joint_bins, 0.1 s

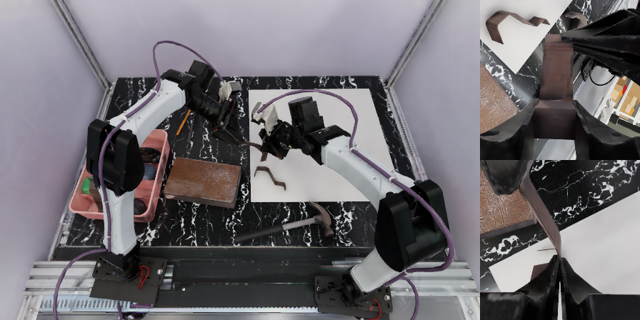R joints 28 96 71 -20 -30 -30, 351 -38 152, 31 73 -61, 93 -36 5, 2. L joints -20 119 107 -59 52 -12, 352 37 182, -8 -80 -59, -24 -56 79, 29. Camera -107 -28 852, 50 7 -86, 11 -99 -1

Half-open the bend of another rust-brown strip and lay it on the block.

128 128 127 129 128 128 0 128 128 128 128 128 128 1
